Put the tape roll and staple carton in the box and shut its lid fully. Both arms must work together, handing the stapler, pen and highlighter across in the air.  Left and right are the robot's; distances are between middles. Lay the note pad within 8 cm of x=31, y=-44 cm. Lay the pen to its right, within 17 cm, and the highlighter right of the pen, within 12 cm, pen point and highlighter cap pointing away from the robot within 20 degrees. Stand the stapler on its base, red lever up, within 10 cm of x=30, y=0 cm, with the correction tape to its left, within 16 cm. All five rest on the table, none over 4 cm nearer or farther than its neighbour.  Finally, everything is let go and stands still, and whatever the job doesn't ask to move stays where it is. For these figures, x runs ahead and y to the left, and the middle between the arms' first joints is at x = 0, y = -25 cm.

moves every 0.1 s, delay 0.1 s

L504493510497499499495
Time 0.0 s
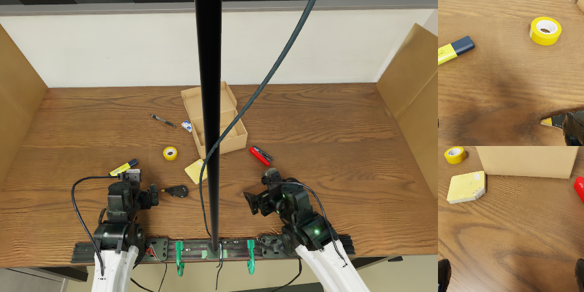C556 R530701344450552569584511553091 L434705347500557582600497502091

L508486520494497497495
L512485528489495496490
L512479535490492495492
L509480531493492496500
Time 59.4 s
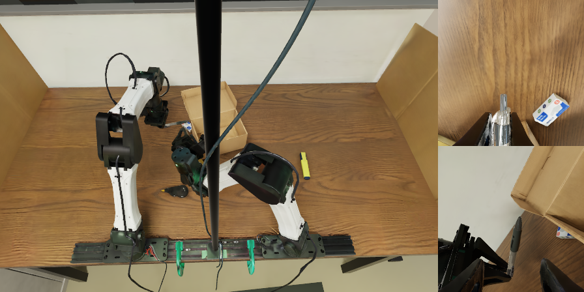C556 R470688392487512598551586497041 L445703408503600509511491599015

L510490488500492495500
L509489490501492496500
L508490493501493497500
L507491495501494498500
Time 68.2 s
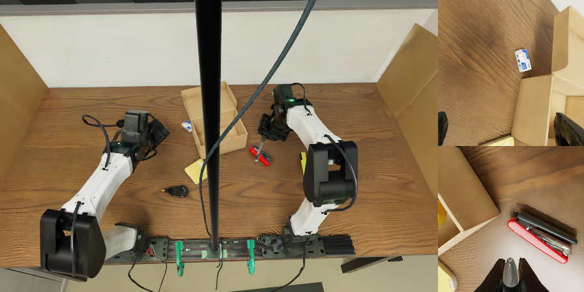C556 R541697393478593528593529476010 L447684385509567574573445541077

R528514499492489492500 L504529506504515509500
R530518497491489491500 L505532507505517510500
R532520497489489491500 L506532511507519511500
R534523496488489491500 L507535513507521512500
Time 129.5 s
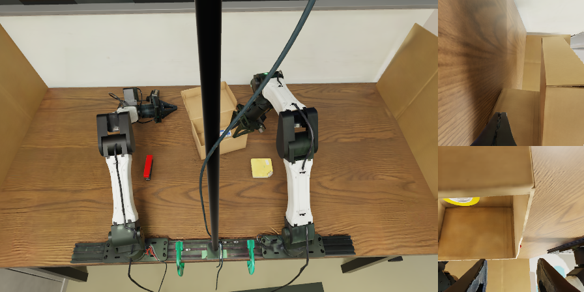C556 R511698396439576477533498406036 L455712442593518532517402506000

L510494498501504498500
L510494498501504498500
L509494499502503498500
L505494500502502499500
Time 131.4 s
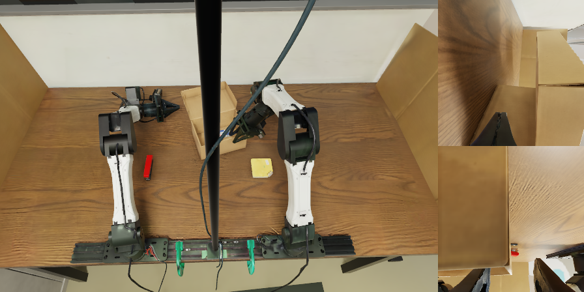C556 R511705394439576477533499406028 L458710442594516529516401503000

R498510499499499500490 L524509500495497502500
R498509500499499500490 L532517498490497501500
R498509500499499500490 L530506504493497501500
R498508501499499500491 L525502508495497500500
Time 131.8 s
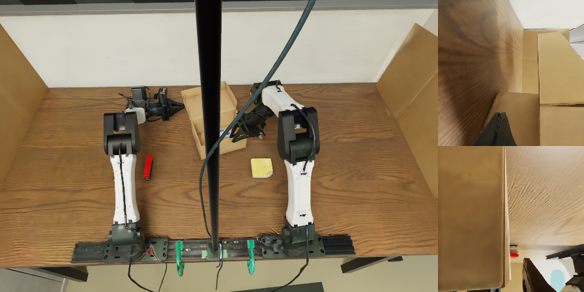C556 R511705394439576477533498406014 L465711443594516530517401500000

R499508500499499500493 L513490505497498500500
R499508500499499500495 L506478501498500499500
R500507500 L504470502500501499500
R500507500 L505462504503502499500
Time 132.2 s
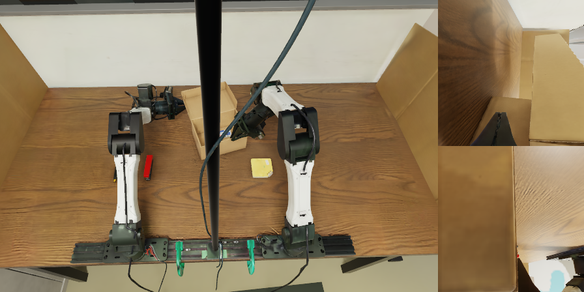C556 R511705394439576478533499406003 L470710444594516529516401503000

R500507500 L509449503506504499500
R500507500 L513440500507507499500
R500507500498500500505 L513445498508506499500
R500507500 L517439493513507498500
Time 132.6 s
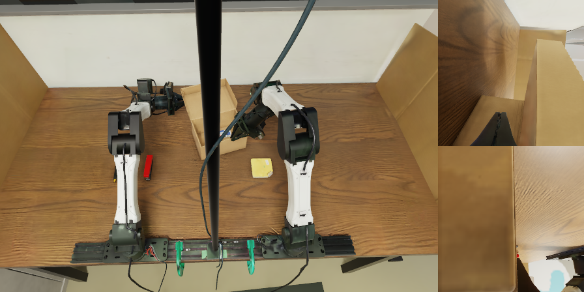C556 R511705394439576477533499406003 L471702446595516526515401505000

R500507500 L520437487512508498500
R500507499 L521434483510508498500
R500507499 L521433475510507504500
R500507499 L519435469511506509500
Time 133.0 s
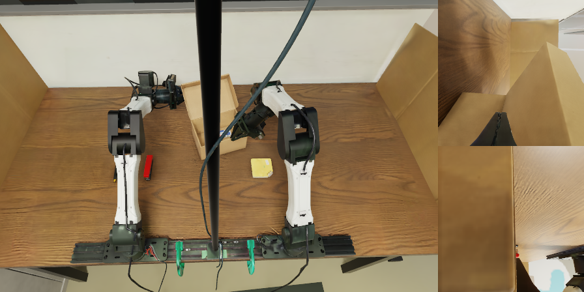C556 R511705394438575477533499406003 L475694443596515522514401503000

R500507499 L515441474517505511500
R500506499 L513451473521504513500
R500507499 L511466466518504515500
R500506499 L510477461513504516500
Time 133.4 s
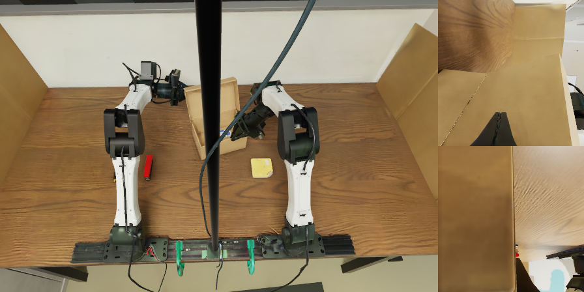C556 R511705394438575477533499406003 L479682434596524517524403501000

R500507499 L510485461511504515500
R500506500 L509490464511504513500
R500506499 L506494472509503510500
R500507500 L504496479508502508500
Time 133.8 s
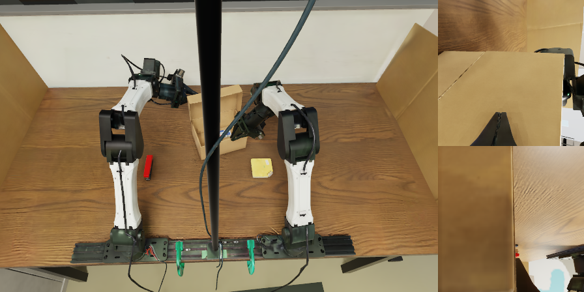C556 R511705394438575477533499406003 L483678423592535515537407492000

R500507500 L503497483506501506500
R500506499 L503498484504501505500
R504502503501499498517 L503496485504501504500
R507497507503498496517 L503495486504501503500
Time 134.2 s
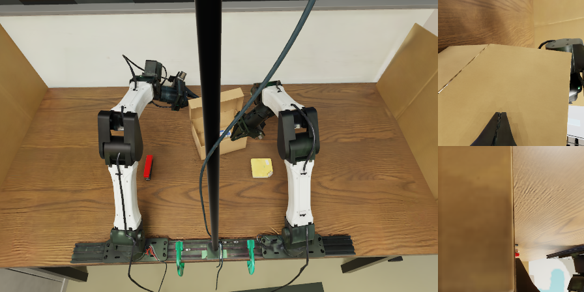C556 R511706394438575477534499406009 L484679420591539515540409490000

R513487509504498496510 L503495486504501503500
R516471512505499498500 L503495485504501503500
R522467501506499499500 L503495485503501503500
R526471489506499500500 L503494486503501503500
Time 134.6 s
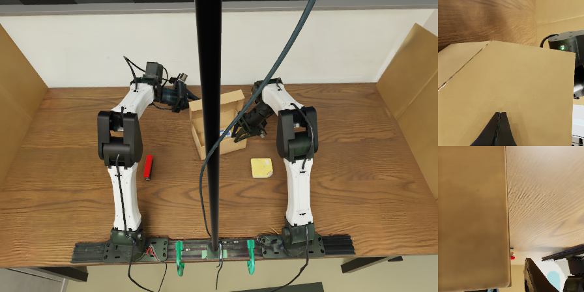C556 R514705394441577474536496407018 L484680419591540515541410489000

R526472478506499499500 L503494487503501502500
R520469475513493497500 L503495486503501502500
R516471477519488496500 L503495486503501502500
R514476478522485494500 L503497484503501503500
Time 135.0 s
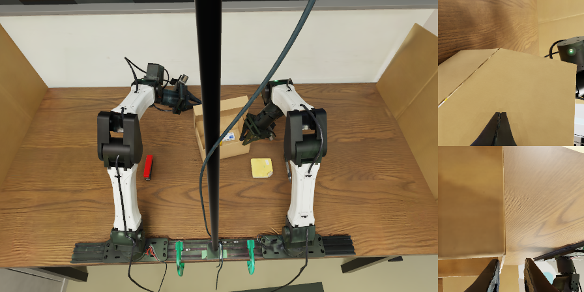C556 R521702388443578474539498408019 L485681418590540515542410488000

R515481478522484494500 L503497483504501504500
R511486481517487495500 L505505477505502506500
R507489485513490498500 L508512472507502508500
R504490492509494499500 L509523471508504511500
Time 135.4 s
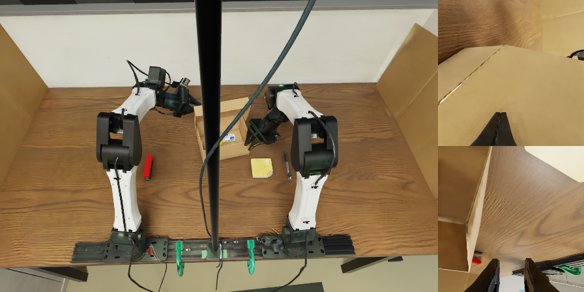C556 R525700381450584480551510415019 L486683414589542515544411486000

R502489496507497499500 L507528473508504512500
R501486500507499500500 L505528477508504512500
R501484500506499500500 L502522481507503510500
R500483500506500500500 L502516483507503509500
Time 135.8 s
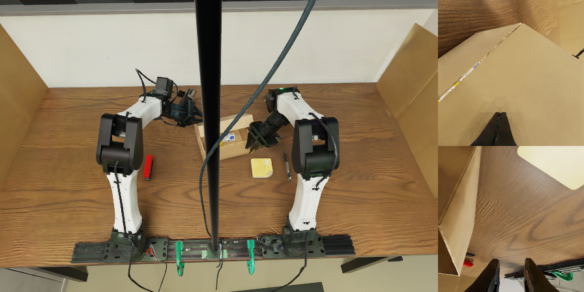C556 R526701379451585479554511417019 L489693408586550513551417479000

R500483501506500500500 L503512485507503508500
R500486501505500500500 L503509486507503507500
R500492500 L502505487506503506500
R500498500 L501503489504502505500
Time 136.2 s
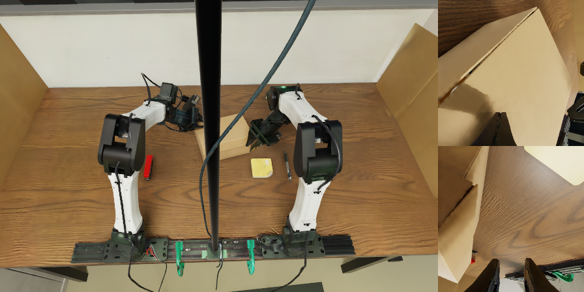C556 R526698380451585484555516418019 L491698406583554513556421474000

L500503492503501503500
L500504493502501503500
L500507492
L501509492
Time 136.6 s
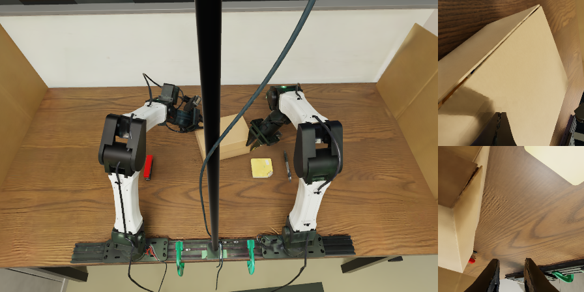C556 R526697380451586484555516418019 L492699406582555514557423472000

L501509492
L500509490
L499510490
L499510490
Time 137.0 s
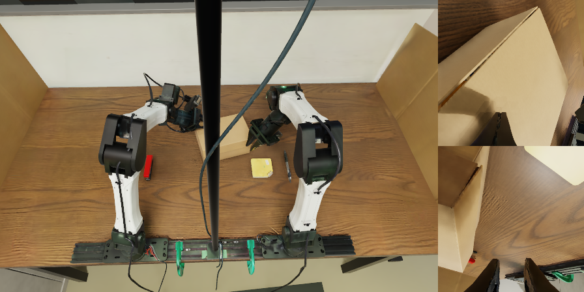C556 R526697380451586484555516418019 L492699406582555514557423470000

L499509490
L499509490
L499506492
L499506493
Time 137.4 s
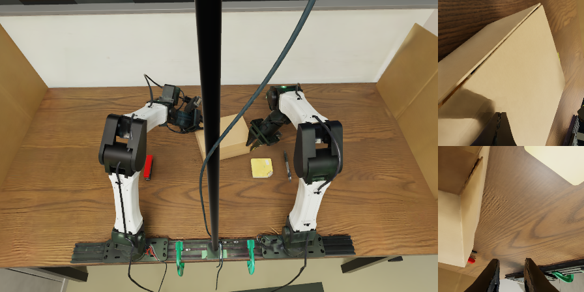C556 R526697380451586484555516418019 L492700405582555514557423470000

L499506494
L499505496
L499505496
L499505498
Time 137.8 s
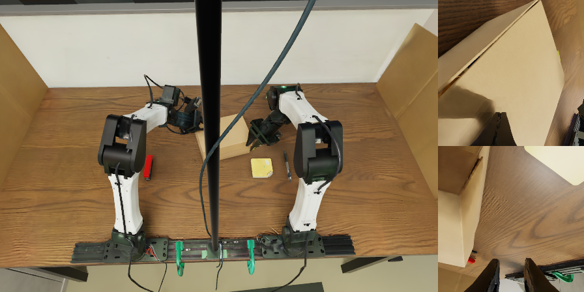C556 R526697380451586484555516418019 L492700404582556514557424469000

L499504499
L499504499
L499504499
R499500500502499500540 L500489501501500500500
R499501499504498499540 L500474504502500500500
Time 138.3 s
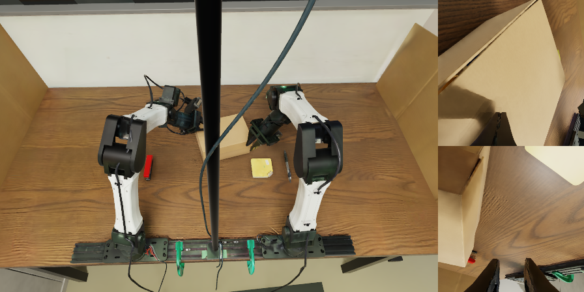C556 R526697380451586484555516418029 L492700404582556513557424469000

R499502497506497498540 L501459507505500499500
R500502494504497498522 L502459513508500498500
R501506490506495497510 L496454504512499500540
R501511489509493496500 L491447493513499502540
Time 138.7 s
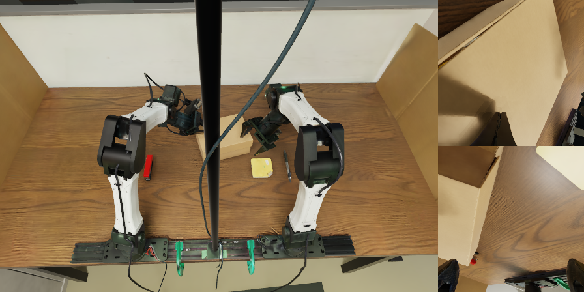C556 R525696381452587490556522420079 L491699401580560510560424475010

R501511488509492496500 L488451489513499503540
R501510487510492495500 L483464484514498505540
R502512488512491494500 L480475479516498506540
R502512487510492494500 L480478479515498506521
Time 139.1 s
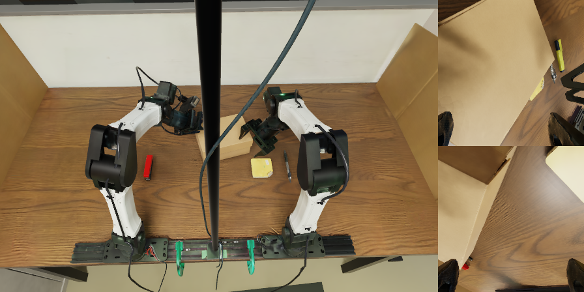C556 R525698380455589501564532430079 L486691392573566516567433470085

R502512487511491494500 L480478480517498507506
R502514488512491493500 L479480480518498507500
R502514487510492494500 L481483482516498506500
R502514487511491493500 L481485482516499507500
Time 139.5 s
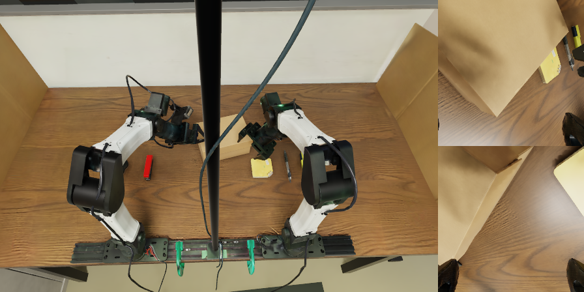C556 R524699378459590512571540442079 L480690381566571525575444464090

R502516488513491492500 L481487480516498507500
R502515488510492493500 L485487485514499506500
R502516488510492492500 L485487485515499506500
R502518489513491491500 L483490482515498507500
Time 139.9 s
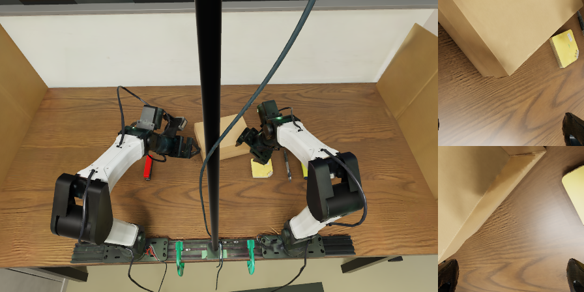C556 R523701377460589522576545454079 L474691373559575532580454461090

R502517488509492492500 L487490487512499505500
R503517488510492491500 L487489488513499505500
R502519491513491490500 L485494483512498506500
R503518490509493491500 L488493487510499504500
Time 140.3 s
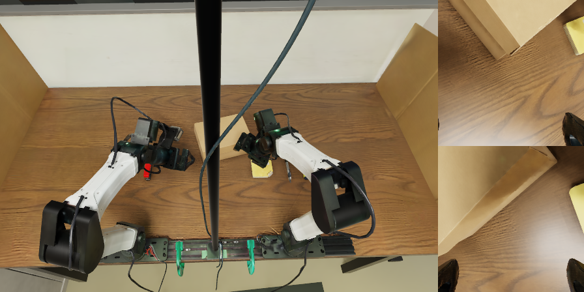C556 R521703376463587533582548468079 L469693364551577539584465458090

R504519489510493490500 L488491489510498504500
R502520491514492490500 L487494487511498505500
R500522489516490488500 L486496482511498506500
R501524489516490486500 L486494484512498506500
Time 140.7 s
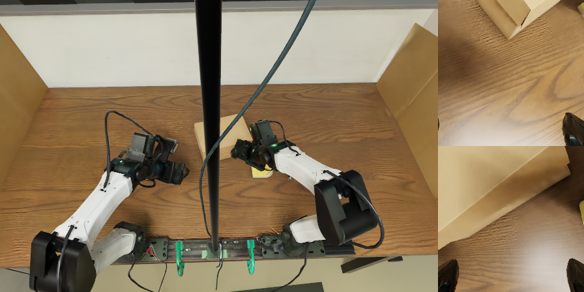C556 R519705375464582545587547485079 L464696356544578544587475457090

R502529490515491484500 L487494487512498505500
R503534490514491482500 L487495487511498505500
R504533491514492481500 L488495489510497504500
R504533493514492481500 L490494491509496502500
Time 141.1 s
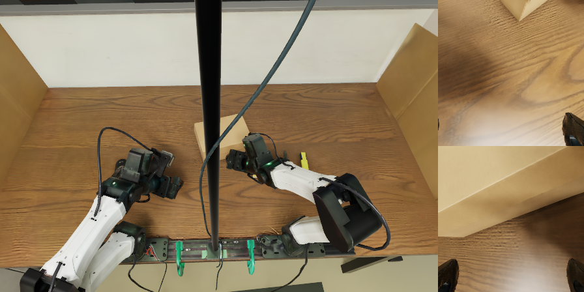C556 R515709375465573559592540505079 L460698348537577551589486456090

R504534494515493480500 L491494493508496502500
R504534495515494479500 L492493494508497501500
R504534496513495477500 L494492496508497501500
R505533498513496477500 L495491497508498500500
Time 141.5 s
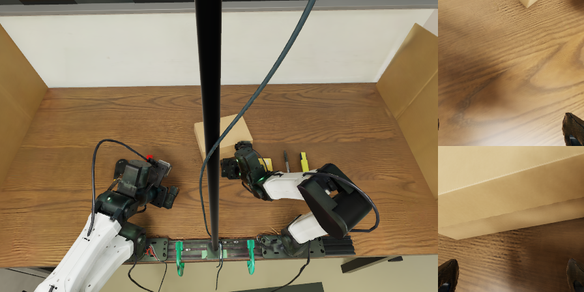C556 R511714376467562571594526522079 L456700343532577556590494456090

R502523506513498480500 L496492499507498500500
R500516511512499482500 L497492500506498500500
R504512512507500486500 L500491502504499499500
R506509513503501490500 L501489504504498498500
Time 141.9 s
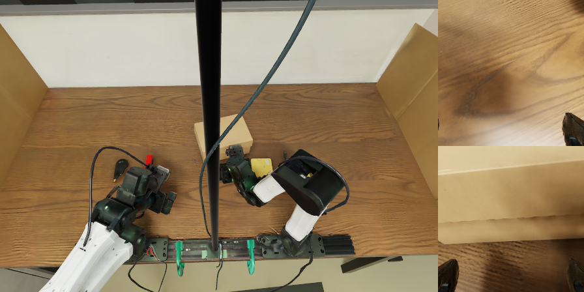C556 R507718379472554579595506529079 L454702340528576558590500456090

R506507512501501494500 L502487505504498497500
R505507511500501496500 L503487505504498496500
R506508512499502497500 L503487505503498495500
R505508513499501497500 L503487505503499495500
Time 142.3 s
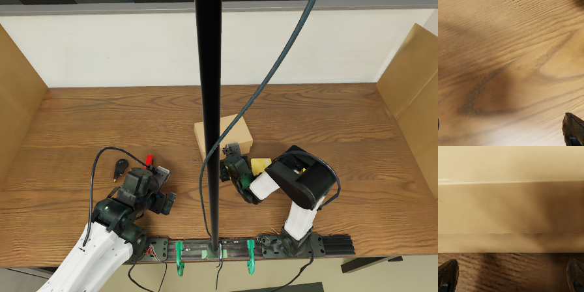C556 R506718382473554580595503530079 L454702340527576559590502456090

R504508514 L504488504503499495500
R503509513 L504488504503499496500
R502509512 L504489504503500496500
R502509511 L503490503502500497500
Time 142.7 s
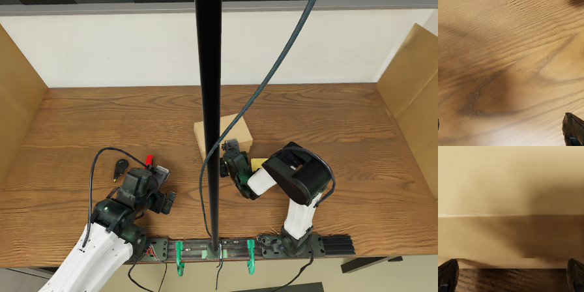C556 R506718386474553581595502530079 L454702341527576560590501457090

R502509511498499498500 L503491502502501498500
R503509511498499498500 L502493502
R503510510497498498500 L501497501
R502510510497498498500
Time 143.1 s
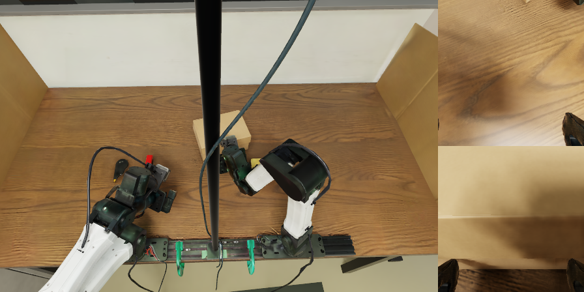C556 R504718390473553581595502531079 L455700341529574560590500457090

R502510508498498498500
R502510506498498498500
R504511503498499498500
R504509503
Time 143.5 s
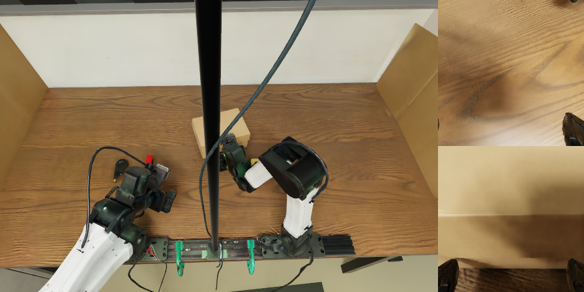C556 R504718392472553580595501533079 L455700341529574561590500457090

R506509499498500498500
R507508496499500497500
R509508483498500497500
R512508470498499496500
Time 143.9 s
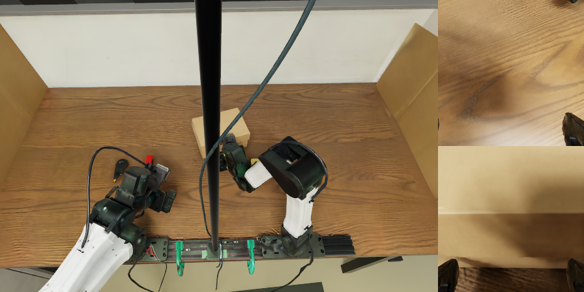C556 R504719392472553580594501533079 L455700341529574561590500457090

R518504459496498496511
R520499456495497495511
R518498466495498496506
R522497469495498496500
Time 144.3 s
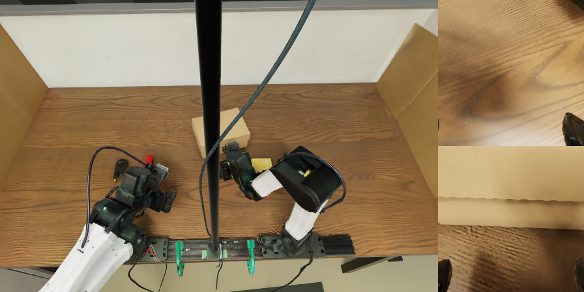C556 R508717380471557576593498537089 L455700341530574561590500457090

R528499468493498495500
R530498466492497495500
R527494466492496497500
R527495465491495497500
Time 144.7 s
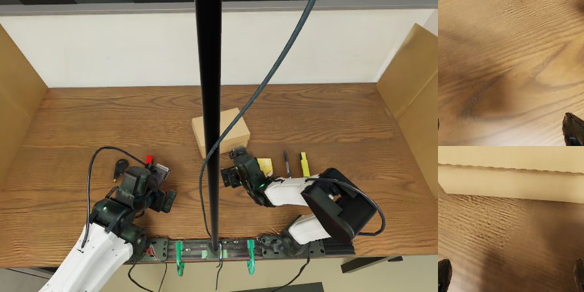C556 R516713370472565571592496539089 L455700341530574561590500457090

R524497466492495498500
R520491470493494499500
R520487471494494499500
R517481475495494501500
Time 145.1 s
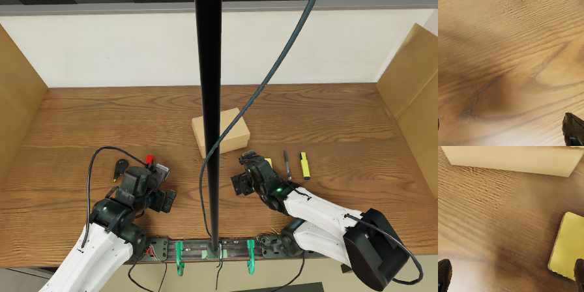C556 R523709360471571564590497543089 L455700341530574561590500457090

R513478480499495502500
R510481483500496502500
R510488483500497501500
R509491486
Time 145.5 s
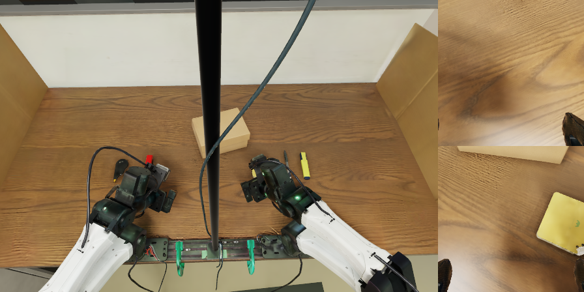C556 R530703351468572561588498547089 L455700341530574561590500457090

R507492490
R505494495
R505496496499500501500
R505498495
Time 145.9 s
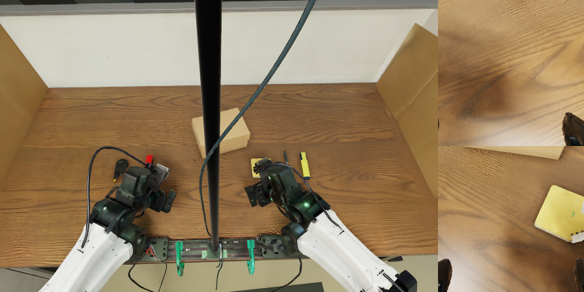C556 R532701348468572562588499548089 L455700341530574561590500457090

R505498494498500500500
R505498494
R505497494498500500500
R505497495
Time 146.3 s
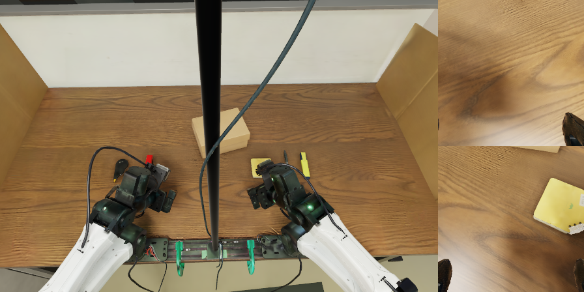C556 R534701346468573560588499548089 L455700341530574561590500457090

R503498498
R501499499
hold
hold
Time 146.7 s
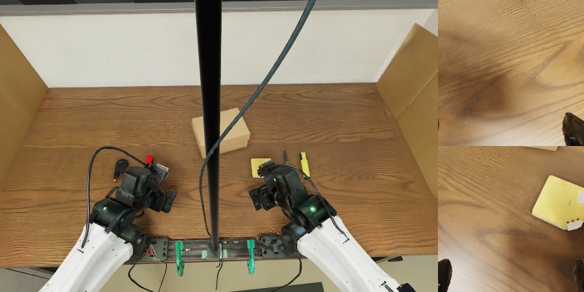C556 R534700345468573560588499548089 L455700341530574561590500457090

hold
hold
hold
hold
hold
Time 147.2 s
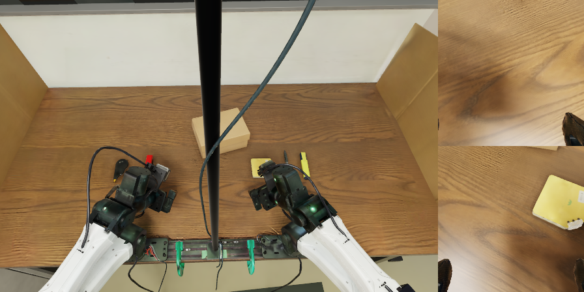C556 R534700345467573560588500548089 L455700341530574561590500457090

hold
hold
hold
hold
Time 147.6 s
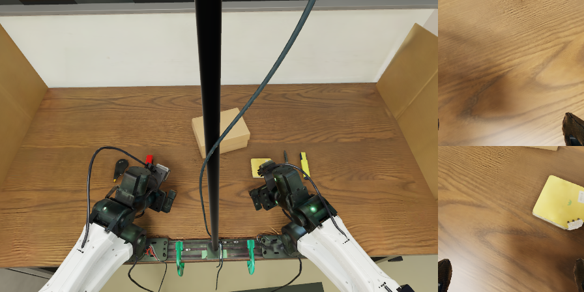C556 R534700345467573560588500548089 L455700341530574561590500457090

hold
hold
hold
hold
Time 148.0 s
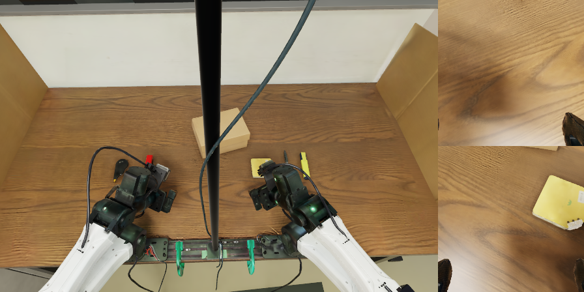C556 R534700345467573560588500548089 L455700341530574561590500457090

done
